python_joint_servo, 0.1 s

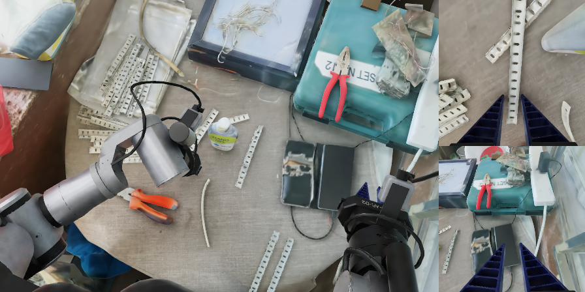R joints -5 -4 -4 -141 -9 89 -92, 409 -226 226, 77 7 -64, 9 -100 0, 24. L joints -23 23 -27 -98 21 89 58, 353 160 13, 21 -2 -98, -8 -100 0, 28. Camera 182 -12 1037, 23 10 -97, 40 -92 0
right.servo_j([-0.091, -0.071, -0.073, -2.462, -0.156, 1.547, -1.610])
right.gripper.move(0.024)
left.servo_j([-0.401, 0.409, -0.476, -1.708, 0.362, 1.549, 1.019])
left.gripper.move(0.028)

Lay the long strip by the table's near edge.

right.gripper.move(0.025)
left.servo_j([-0.401, 0.408, -0.478, -1.704, 0.360, 1.544, 1.019])
left.gripper.move(0.004)
